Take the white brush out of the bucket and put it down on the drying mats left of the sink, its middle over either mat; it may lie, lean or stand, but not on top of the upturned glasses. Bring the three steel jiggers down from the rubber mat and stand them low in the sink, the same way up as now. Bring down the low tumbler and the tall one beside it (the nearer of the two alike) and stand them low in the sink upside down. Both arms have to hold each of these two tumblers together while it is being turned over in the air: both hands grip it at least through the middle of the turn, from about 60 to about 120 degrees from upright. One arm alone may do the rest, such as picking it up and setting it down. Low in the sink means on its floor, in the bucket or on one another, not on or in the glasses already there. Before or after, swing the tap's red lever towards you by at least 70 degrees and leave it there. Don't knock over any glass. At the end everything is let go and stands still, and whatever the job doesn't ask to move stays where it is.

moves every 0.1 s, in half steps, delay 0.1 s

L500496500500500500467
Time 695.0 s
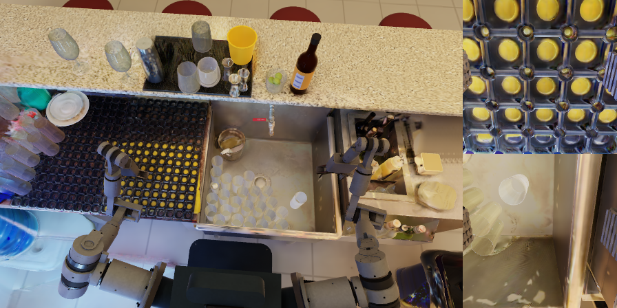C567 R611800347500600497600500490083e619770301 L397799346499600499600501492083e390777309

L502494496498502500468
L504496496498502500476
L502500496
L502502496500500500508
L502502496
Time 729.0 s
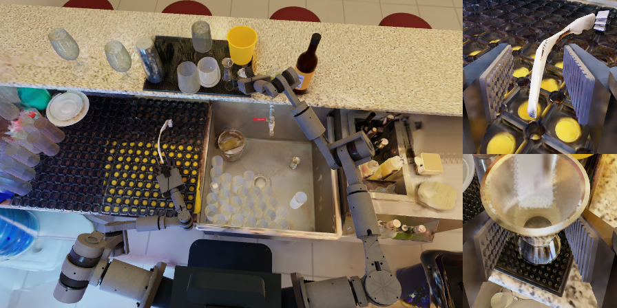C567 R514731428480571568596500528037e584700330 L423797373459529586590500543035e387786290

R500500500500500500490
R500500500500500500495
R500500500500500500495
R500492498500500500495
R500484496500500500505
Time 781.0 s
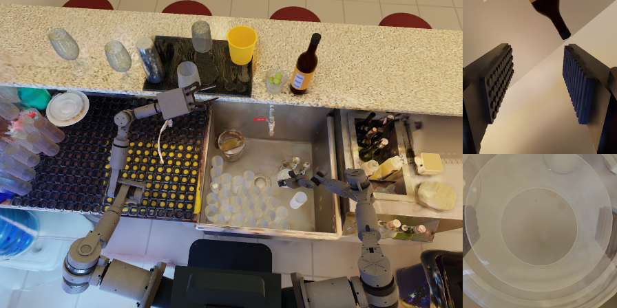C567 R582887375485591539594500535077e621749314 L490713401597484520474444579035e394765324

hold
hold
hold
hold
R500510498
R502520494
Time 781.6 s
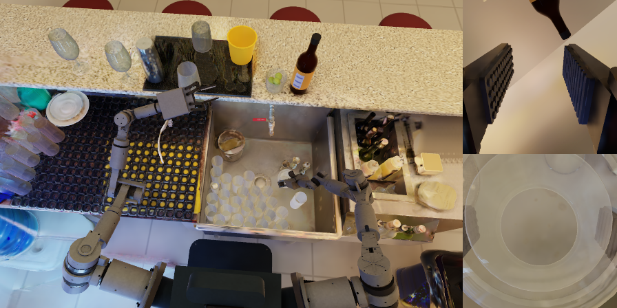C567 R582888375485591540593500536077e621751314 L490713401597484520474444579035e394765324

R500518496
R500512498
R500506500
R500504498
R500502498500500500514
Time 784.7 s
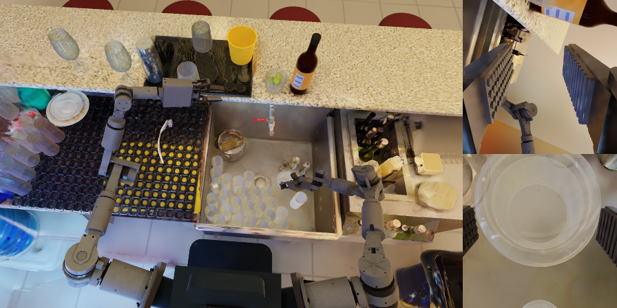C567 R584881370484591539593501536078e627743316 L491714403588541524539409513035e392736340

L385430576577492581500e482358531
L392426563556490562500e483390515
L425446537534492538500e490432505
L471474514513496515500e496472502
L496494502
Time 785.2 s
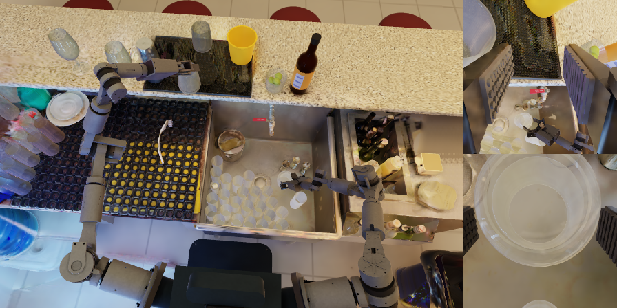C567 R584881370484591539593501536078e627743316 L469700416560561552578439482035e389710346

hold
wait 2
L502510506501502510500e514494503
L507532515508504537500e548474507
L509544521514504563500e584452508
L501532518517504577500e604438501
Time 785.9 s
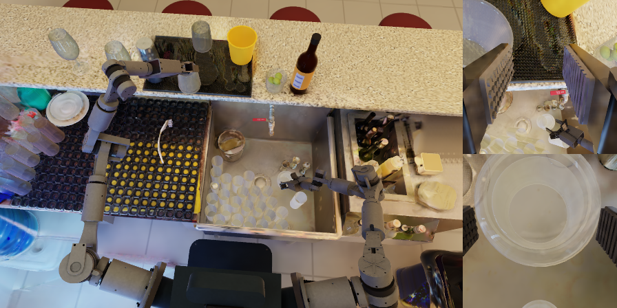C567 R584881370484591539593501536078e627743316 L469707419543572554590463478035e396705347

L489506509515502573500e599438495
L492490501511500549500e569456493
L500490498505500518500e528480496
hold
hold
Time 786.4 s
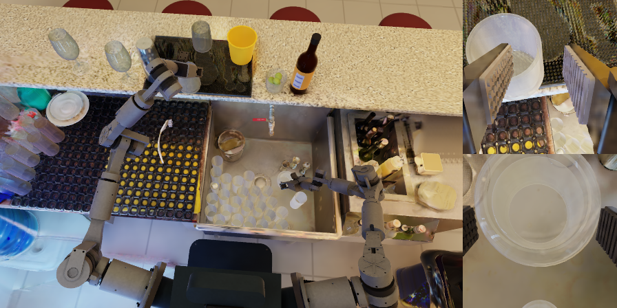C567 R584881370484591539593501536078e627743316 L468707420515578560597500476035e412697346

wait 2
L505528522e506516500
L514582559e514550501
L510600563e516560499
L504560528e508532499
L500518506
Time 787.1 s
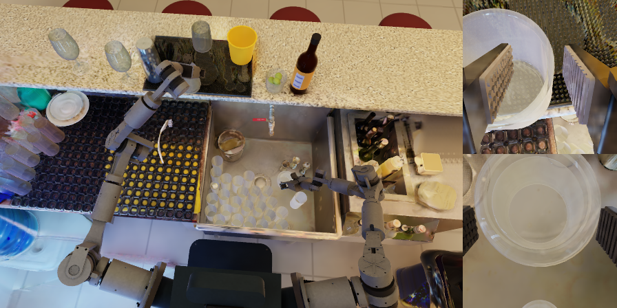C567 R584881370484591539593501536078e627743316 L468722430514579560597500477035e414704346

hold
hold
hold
L500500500500500500465
L500498500500500500465
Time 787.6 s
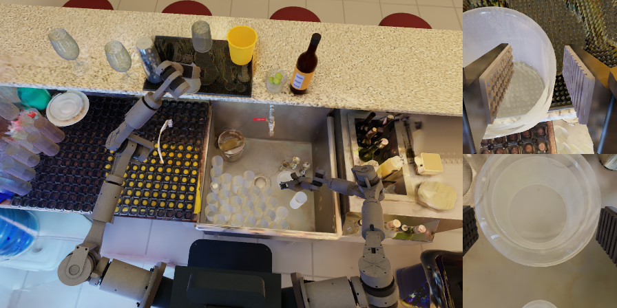C567 R584881370484591539593501536078e627743316 L468722431514579560597500477025e414705346

L500500500500500500476
L500500500500500500491
L500500500500500500491
L500500500500500500490
L500492498
L500484498
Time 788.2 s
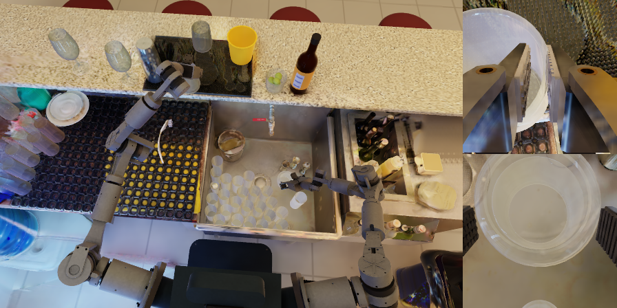C567 R584881370484591539593501536078e627743316 L469722430514579560597500477011e414704346

L500480496
L500478496
L500486498
L502496500
hold
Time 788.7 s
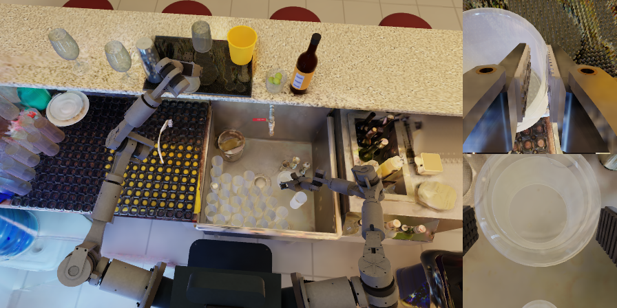C567 R584881370484591539593501536078e627743316 L469719429514579559597500477011e415701346

hold
L506496496498500498490e504494500
L527484488495494488490e510482499
L554468478490488475491e516464495
L575454465482486465490e522450493
L587440452479482458490e527440488
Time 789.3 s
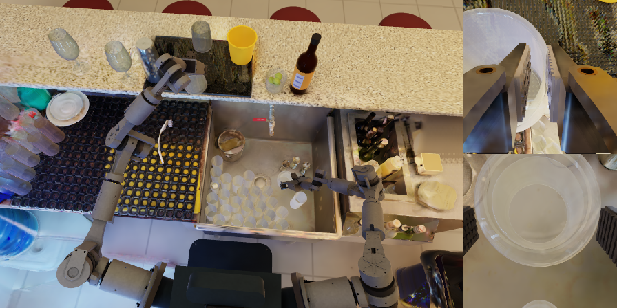C567 R584881370484591539593501536078e627743316 L478714425523581554597482486011e418695345

L598426442475478454490e529432484
L601418435471478454490e531428480
L595412430469480456490e530428478
L585414430469482460490e526434476
L572422437472484466490e522444477
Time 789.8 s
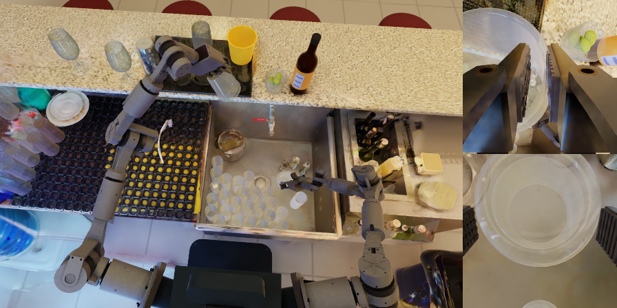C567 R584881370484591539593501536078e627743316 L501696410545580540583446512011e424680341

L554438449480488477490e515458481
L530462470489492487490e509474489
L511484489496496494490e502492496
L502496498
hold
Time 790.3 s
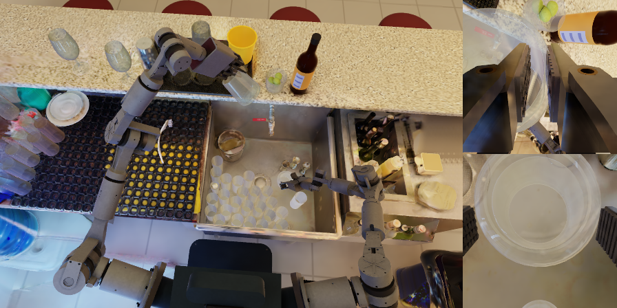C567 R584881370484591539593501536078e627743316 L511686400555577534573437526011e427673338

hold
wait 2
R494498500500504502500e500500500
R478488503497512510500e504500498
R457474507493522520500e512498497
R437456514490534529500e517498493
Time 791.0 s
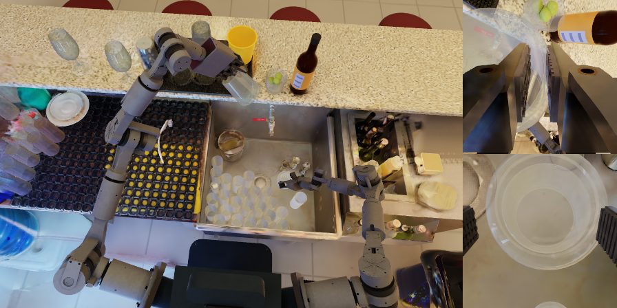C567 R579878371481590539596508527078e629742315 L511686400555577534573437526011e427673338

R418436521487544539500e521496491
R404412532485548547500e525496492
R395386545484550553500e527494490
R388354559482552559500e529492490
R389322569480550565500e531490488
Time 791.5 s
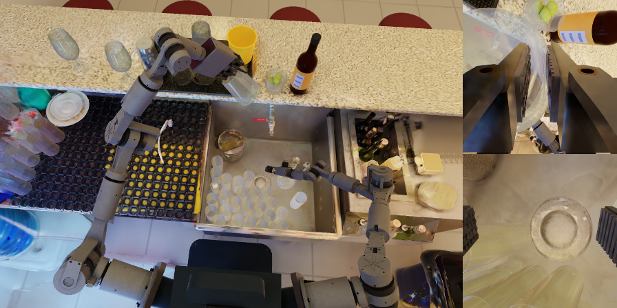C567 R552852380459583539584551480078e635741313 L511686400555577534573437526011e427673338

R397286577481546571500e535488488
R413256576481538573500e537486488
R431230570483532575500e535484488
R452210557487524573500e535482488
R473202538489514569500e533482488
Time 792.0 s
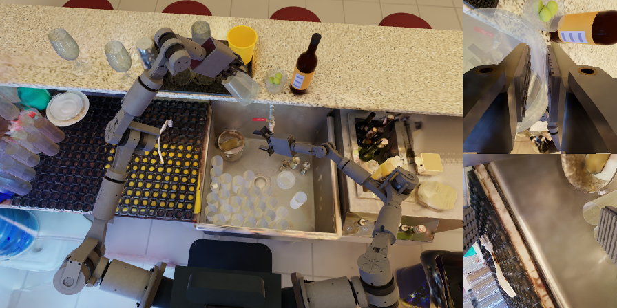C567 R531793397429554545529581449078e642738311 L511686400555577534573437526011e427673338

R491202517494506566500e531480490
R506216494496500560500e529480490
R520240473499496552500e527480490
R527268458503492544500e525482492
R527306450504490536500e521482491
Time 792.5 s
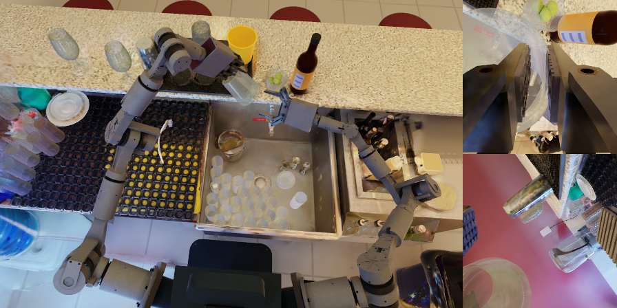C567 R531713395410506544478580444078e650733308 L511686400555577534573437526011e427673338

R525348450502490526500e517486493
R521392459503492518500e512490495
R514438475503496510500e508494497
R505478490e504498498
hold
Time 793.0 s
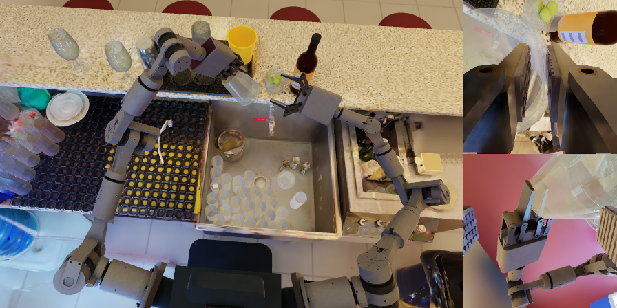C567 R535687387408491538469577444078e653731307 L511686400555577534573437526011e427673338

hold
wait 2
R494506500498500504500e492516501
R474518494493498514500e472552500
R455530489488498525500e444596496
R445536484484498533500e419628487
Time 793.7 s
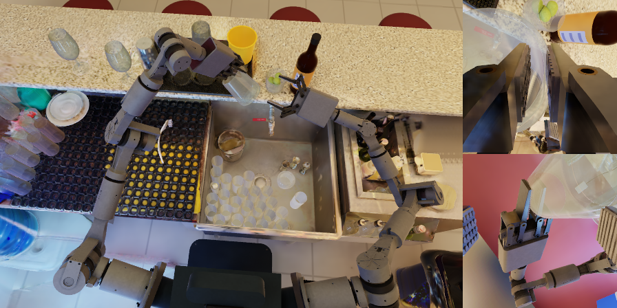C567 R531690386409484539463571440078e646741306 L511686400555577534573437526011e427673338

R451532485481500541500e402640469
R465522488479506545500e395636455
R481516491479508541500e397616447
R494508496484508533500e413586450
R502504500491506521500e444550466
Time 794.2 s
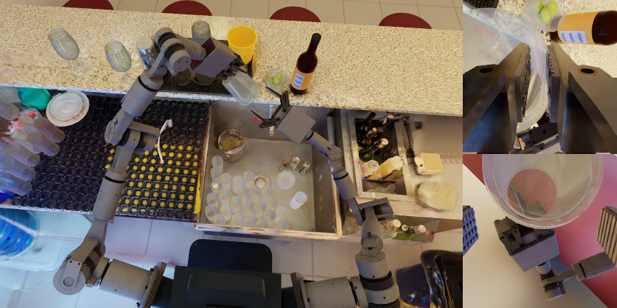C567 R522697383419463546441546433078e626768298 L511686400555577534573437526011e427673338

R502502500497502510500e477520484
hold
hold
hold
hold
